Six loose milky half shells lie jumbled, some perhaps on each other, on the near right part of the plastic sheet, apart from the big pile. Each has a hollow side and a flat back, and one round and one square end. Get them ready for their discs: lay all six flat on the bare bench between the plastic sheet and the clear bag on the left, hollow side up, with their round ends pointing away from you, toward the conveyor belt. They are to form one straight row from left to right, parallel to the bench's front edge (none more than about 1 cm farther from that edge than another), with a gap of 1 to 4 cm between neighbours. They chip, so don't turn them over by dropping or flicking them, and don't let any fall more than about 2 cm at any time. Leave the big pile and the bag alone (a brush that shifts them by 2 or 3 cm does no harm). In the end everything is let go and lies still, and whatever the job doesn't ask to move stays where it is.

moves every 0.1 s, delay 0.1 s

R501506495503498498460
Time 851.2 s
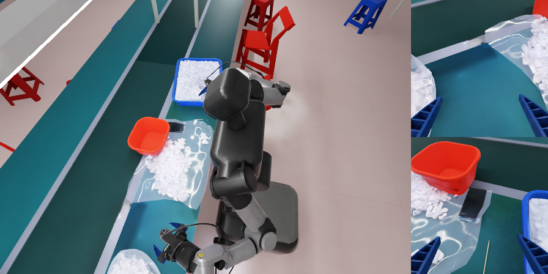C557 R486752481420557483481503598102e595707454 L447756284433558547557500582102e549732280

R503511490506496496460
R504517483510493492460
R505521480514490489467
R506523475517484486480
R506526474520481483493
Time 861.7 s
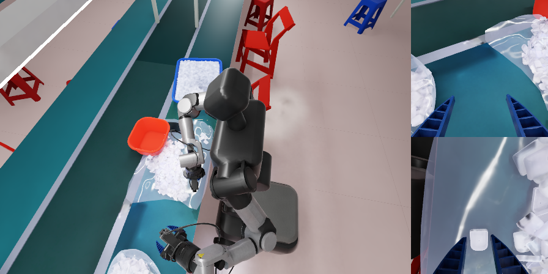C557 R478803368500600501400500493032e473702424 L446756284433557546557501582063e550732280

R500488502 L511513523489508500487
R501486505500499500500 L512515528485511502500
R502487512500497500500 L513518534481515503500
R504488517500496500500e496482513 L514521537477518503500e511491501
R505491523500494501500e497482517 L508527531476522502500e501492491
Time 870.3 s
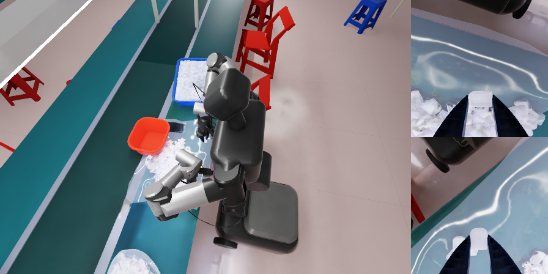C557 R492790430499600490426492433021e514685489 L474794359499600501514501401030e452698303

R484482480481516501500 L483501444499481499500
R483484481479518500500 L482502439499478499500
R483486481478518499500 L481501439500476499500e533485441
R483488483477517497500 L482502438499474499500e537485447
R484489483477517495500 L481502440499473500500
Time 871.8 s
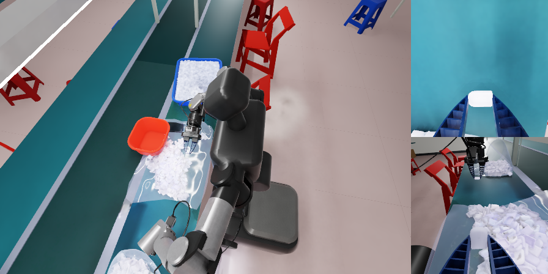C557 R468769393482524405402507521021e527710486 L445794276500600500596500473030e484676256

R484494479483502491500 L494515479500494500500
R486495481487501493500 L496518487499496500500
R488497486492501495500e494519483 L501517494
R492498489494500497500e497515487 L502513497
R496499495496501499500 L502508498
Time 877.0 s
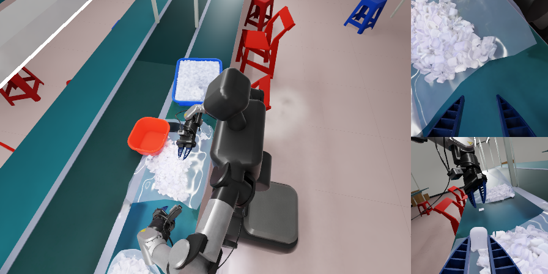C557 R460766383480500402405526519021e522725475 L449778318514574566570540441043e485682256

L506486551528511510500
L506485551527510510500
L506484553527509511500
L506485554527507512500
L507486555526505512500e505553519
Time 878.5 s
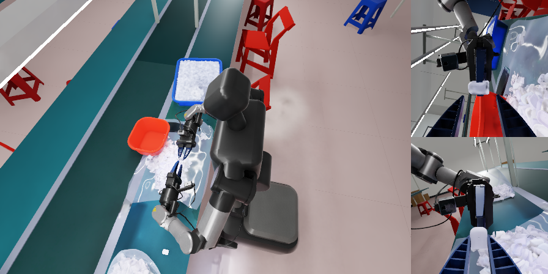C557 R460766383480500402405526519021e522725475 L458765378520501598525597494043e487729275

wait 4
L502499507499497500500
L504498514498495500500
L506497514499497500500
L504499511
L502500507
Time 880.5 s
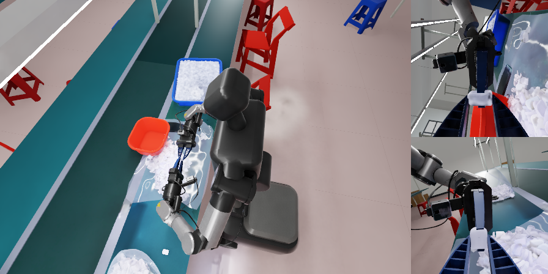C557 R460766383480500402405526519021e522725475 L459765383515502599525597494030e489730275

hold
hold
hold
R500500500501500500521
R500500501501500500521 L500500499
R500499505500500500512 L498501492
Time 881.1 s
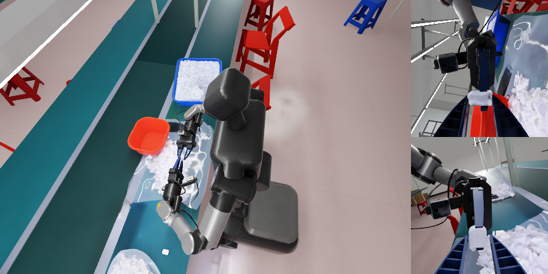C557 R460766383480501402405525519034e522724475 L459764383515502599525597495030e489730274

R501499509 L497502486
R502500514502500500500 L495504477495499497500
R503500517503500500500 L494505471492499495500
R505501519506500501500 L493507464488499494500
R507503521509500501500 L494509460485499493500
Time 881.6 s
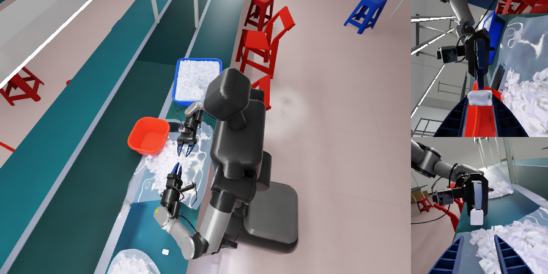C557 R462766389481504402405525520041e524721478 L458765373515508599530595488030e489724269

R508504523512500501500 L493513454481497491500e503466475
R509505525514499501500 L493515450478496488500e503462477
R512506526517498501500 L492515447475494488500
R512507528519498502500 L492516446473493487500
R514507528521497502500e510462516 L493517446472491487500
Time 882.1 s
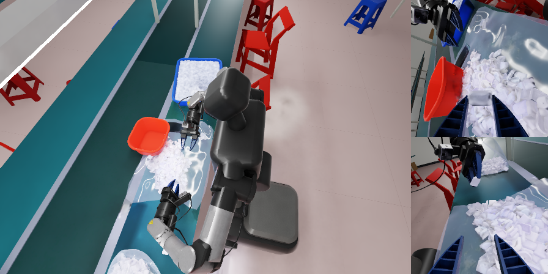C557 R467770402482529406404518524041e528707487 L454771348513542590552574458030e489704257

R515509529524497502500 L492516447471489489500
R513507528524496502500 L493515448472488490500
R515508527524495501500 L492514448472486490500e502468497
R514507526524494501500 L492514448472485492500
R514507526524493501500 L491512449473485495500
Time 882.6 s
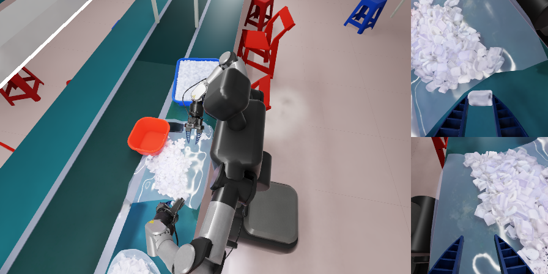C557 R475777418487567427403506523041e530687493 L451780321510579560577532445030e488683254

R512508526524492501500 L492512448475484496500
R513509525524492500500 L491512449476484497500
R513509524523492499500 L493513451478485499500
R514510524522492499500 L493513454480486500500
R513512522519492498500e493509499 L495516459484488500500
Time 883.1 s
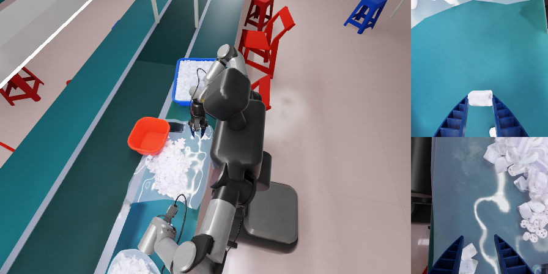C557 R482784434495593463401499511041e526678493 L447787294503598521593505464030e488676254

R513512520517493497500e492514498 L494518464487490501500
R511512518514495498500 L497521470489492501500
R511512515511495498500 L498522476491494501500
R510512514509496498500 L500522485495496500500
R509510511507497498500 L500521491497498500500e500520500
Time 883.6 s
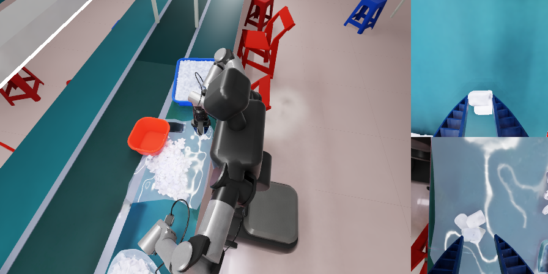C557 R488791445501600491400501501041e522683492 L445797279500600501598500479030e487681255

R507508508505498498500 L500517495e501517500
R505506506503499499500 L501513498
R502503503 L499506498
L499502498
L500501497
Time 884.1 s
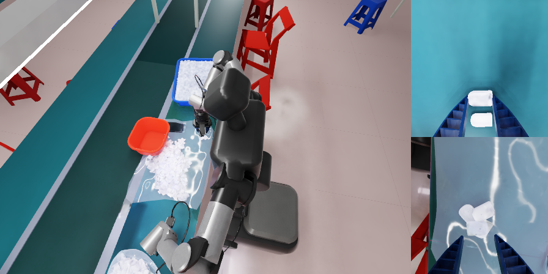C557 R490794449503600498400503498041e521685491 L445803278500600500598500480030e486687255

L500501497
L500501498
L500501498
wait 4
R501501499
R501503499
R501504500
R501504500
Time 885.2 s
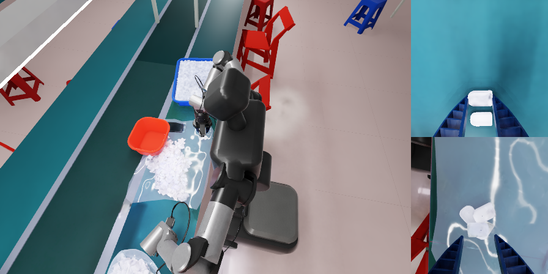C557 R490794449503600498400503498041e521685491 L445803278500600499598500480030e486687255

R500503500
R500503499
R500504500
R500504500
R500504500
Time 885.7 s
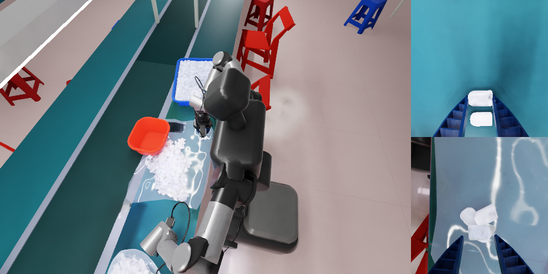C557 R491796449503600498400503498041e521687491 L445803277500600499598500480030e486687255

R499504500500500501500
R500504500
R501504500
R500504500
R499503500
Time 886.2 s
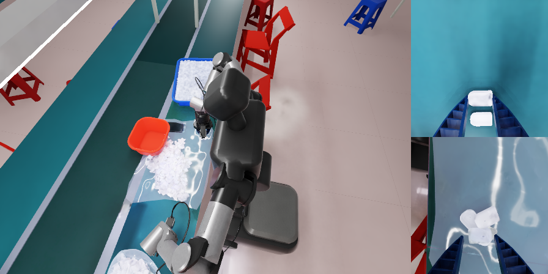C557 R491798449503600498400503498041e521688491 L445803277500600499598500480030e486687255

R499503500
R499503500
R500503500
R500502500
R499502500
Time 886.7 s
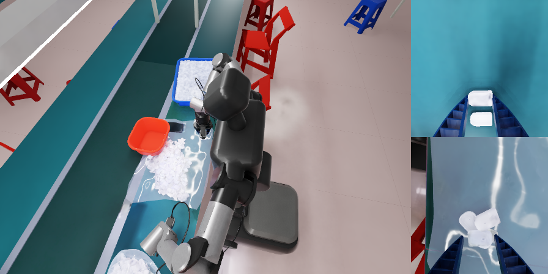C557 R491799449503600498400503498041e521689491 L445803277500600499598500480030e486687255

R499503500
R499502500
hold
R500500500
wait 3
R500500500500500500484 L500500500500500500514
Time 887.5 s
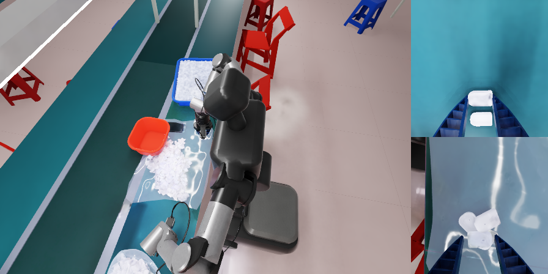C557 R491799448503600498400503498041e521689491 L445803277500600499598500480030e486687255

R500500500500500500484 L500500500500500500514
R501500500500500500491 L500500500500500500509
R501500500500500500495
R500500500500500500495
R500500500500500500495
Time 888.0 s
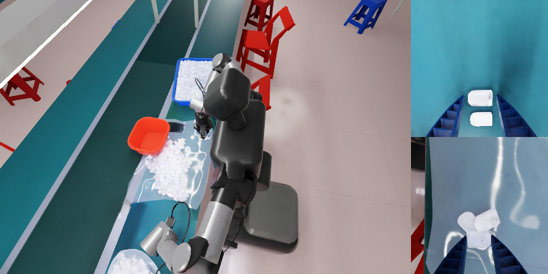C557 R491799448502600498400502498030e521689491 L445803277500600499598500480043e486687255

R500500500500500500505
R500495501 L500493500
R500490501 L500487500
R497487501 L499484500
R496487500 L497484501
R496493500 L498490501
R497497501 L498496501
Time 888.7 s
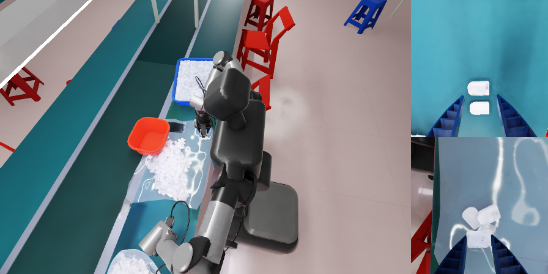C557 R492795448503600498400503498030e522686491 L445798277500600499598500480043e487683254

R497499501 L499498502
R497499500 L499498501
R497499500 L499498501
R497499500 L499499501
R498499500 L499499501
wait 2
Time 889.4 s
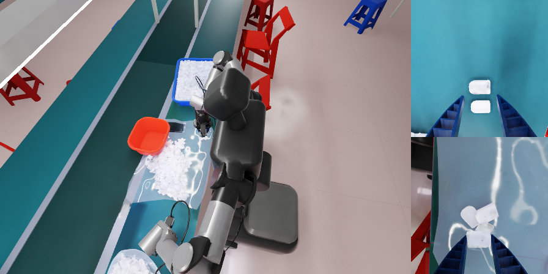C557 R491795449503600498400503498030e522685491 L445797277500600499598500480043e487683254

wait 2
R497496495498500500500 L501497508503498499491
R495493491496500501500 L502494516505496499491
R491489485493501502500 L502490526507493498495
R491486481490502502500 L504488534510490497500
R486483477486502504500 L505485540514486496500
R486482475484502504500 L506484544517483494500
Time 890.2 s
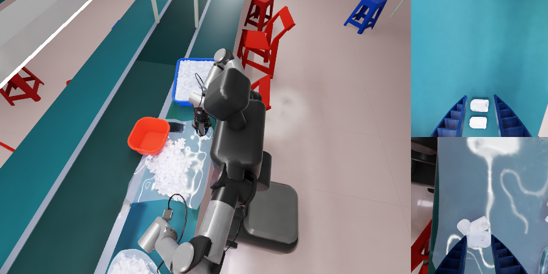C557 R488790441501599485400500499030e523683492 L447793290504599514600497493035e487681254

R484482474481503505500 L506484545520481491500
R484483472478503505500 L507484546521480489500
R485486474477504504500 L506485543520479486500
R484488474477504504500 L506485543521480484500
R485490474477504504500 L506485542521481482500e503525499
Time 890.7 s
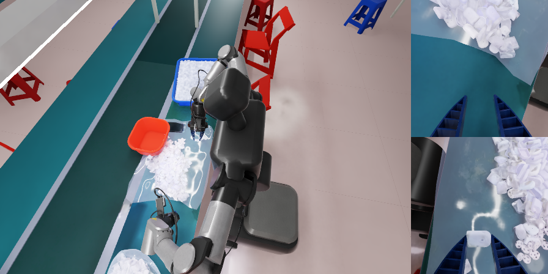C557 R480780424492584447400492503030e528680493 L451783315511585552593473524035e488683254

R485491472476504503500e509530500 L507486542520482480500e504530500
R485492472476504502500e509540497 L506485542520483478500
R485492471475503502500 L506485542520485477500
R485493470475503503500 L506485543519487477500
R484493469475503502500 L507484544519488476500
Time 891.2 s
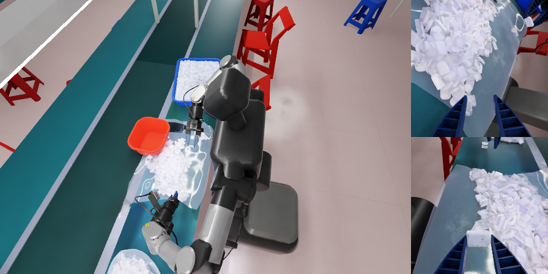C557 R472773408485551415401488511030e531696491 L454774339518553583565430530035e488698256

R485493468477502501500 L507485545519491475500
R483493468478502502500 L509487546518493475500
R485493470481502502500 L508489546516495478500
R486495473484502501500 L508491543514497480500e502539523
R488495477488501501500 L507494537510499485500e503533522
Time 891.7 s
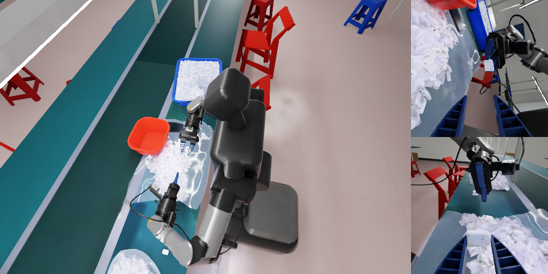C557 R464768391481514403402490517030e529719480 L458766363520514597525403509035e487716264

R490496479491501500500 L506497532508499489500
R491495485494500500500e497517484 L504499524505499492500
R494497489496500501500e498513487 L504501518503500494500
R496499495497501500500 L501502509501500497500
R500501498 L501502503
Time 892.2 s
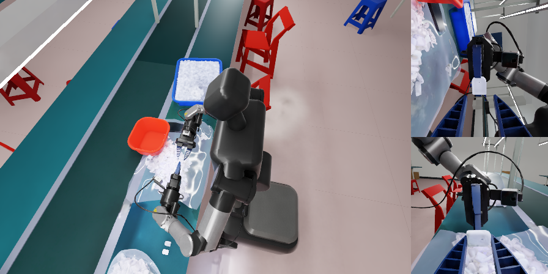C557 R459766383481501402402491519030e526728472 L460764376520500598509400498035e487727272

L500502500
L500502500
L500502500
L500502500
L500502500
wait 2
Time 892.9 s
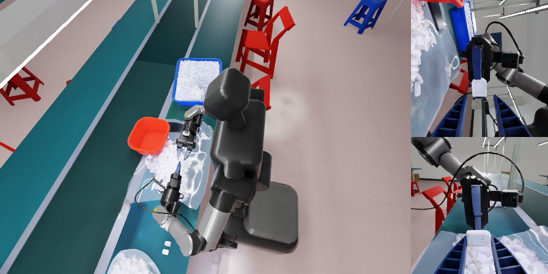C557 R459766383481500402402492519030e526729472 L460764376520500598508400498035e487728273

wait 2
L503501508501500501500
L505502517
L506501517
L505498514
L503499507
L502499502
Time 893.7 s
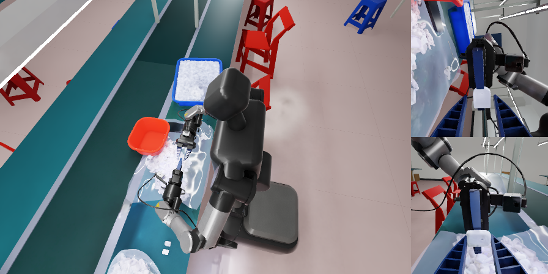C557 R460766383481500402402492519030e526729472 L462765382520500598508400498035e487730275

L500499500
hold
L501499500500500501481
L501500500500500501481
L500500500500500500490
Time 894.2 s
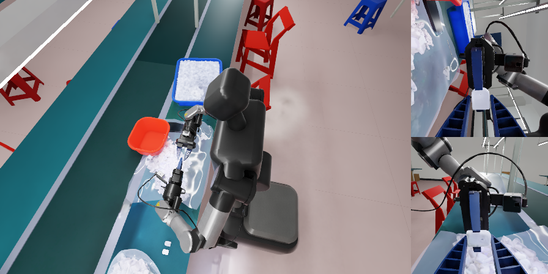C557 R460766383481500402402492519030e526729472 L462765383520499598509400498026e487730276

L500500500500500500495
L500500500500500500495
L500500500500500500495
L500500500500500500505
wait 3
R500500501500500500514 L499500499
R500500501500500500509
R502500506 L498500493
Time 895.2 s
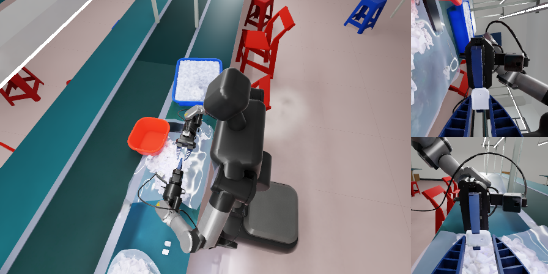C557 R459766383481500402402492519037e526729472 L462765383520499598509400498021e487729275

R503500511 L497500486
R503502517503501498500 L495502477495499501500
R505504519506500495500 L494504472492499502500
R507505522509500491500 L494505466489500503500
R509506523511500489500 L494508462486499502500
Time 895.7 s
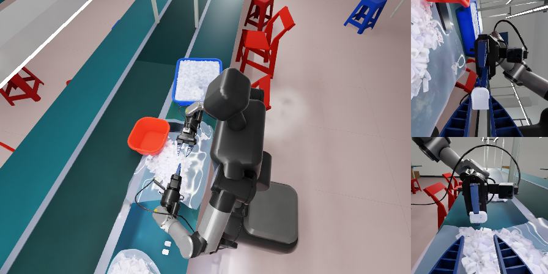C557 R461767390481507402402497519039e527724476 L460766372520508598511401506021e488723269

R511507525515500486500 L493511456481499504500
R513509526518500484500 L494513452478499505500
R514509527520501482500 L493515448474498505500e505453476
R515510526521503480500 L495517446471498505500e505450481
R515510525522504481500e494456513 L493515447471498507500
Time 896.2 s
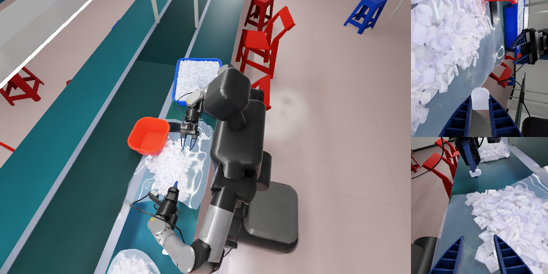C557 R467772403485541410406521525039e527705488 L456773348515547587516412545021e489702257

R515510524523505481500e490460508 L494515448471498507500
R513509523524506482500 L495515448471498507500
R513509523524507483500 L494515448470498507500
R512509522524508484500 L494514450472498507500
R513511521525508484500 L493513452474499507500
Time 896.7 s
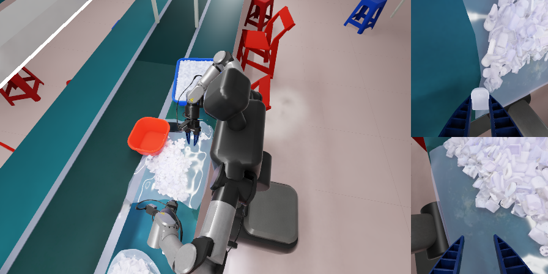C557 R474779416497579439423538552039e520686491 L453783319503588548521452585021e489680253

R512511521525509486500 L494515454476499506500
R513512520525510487500e476504491 L495515457479499505500
R513514520525510488500e475511488 L497517462483499504500
R512514518523510490500 L498519468486499504500
R511515519521510492500 L500522475489499502500
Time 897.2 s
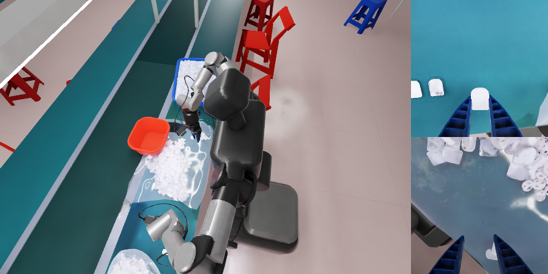C557 R481786429512597481447523582039e508685486 L449791295491599510520492598021e489678254

R511516520520509493500 L501524480491500501500
R509515517516506494500 L501523488495499501500e502523499
R508514514513505496500 L503521494e503522499
R506511512509504498500 L502516497
R505508509506502498500 L501512499
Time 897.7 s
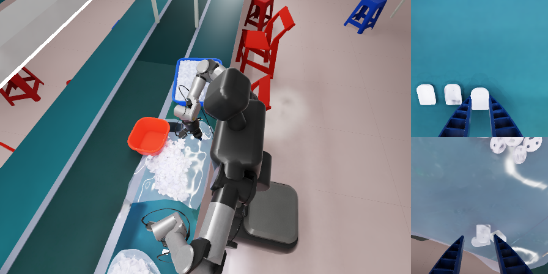C557 R485793438521597508461501592039e498691479 L449802288489599500519503598021e489687254

R503504505503501499500e493496495 L500507500
R502502501e495494497 L501503500
hold
hold
hold
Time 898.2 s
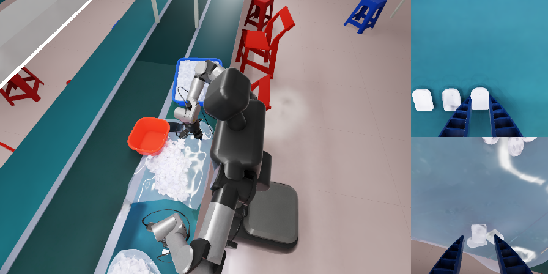C557 R486795440523597512462497592039e496691478 L448804288489599500519502598021e489689254

hold
R502506501498501499493
R504513503497502498493
R506514505498502498500
R505511503
R503506502
R502503501
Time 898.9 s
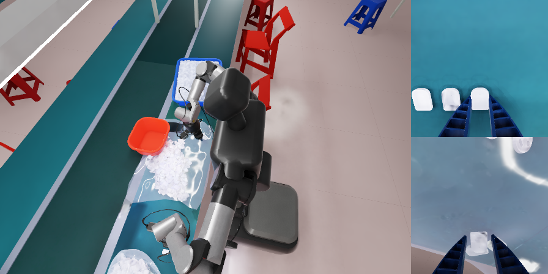C557 R488800441524597508463501593033e497692478 L448804288489599500519502598021e489689254

hold
hold
R501501500500500500483 L500500500499500500514
R501501500500500500483 L500500500499500500510
R501500500500500500491
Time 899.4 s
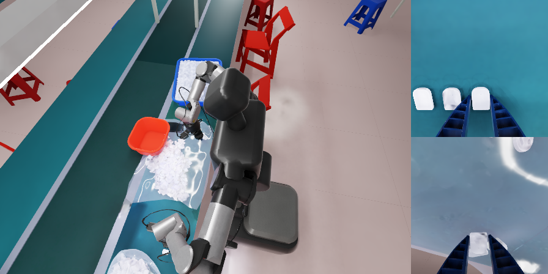C557 R488800441524597508463501593023e497693478 L448804288489599499519503598028e489690254

hold
hold
hold
R500495500500500499506 L500493500
R499490500 L500487500
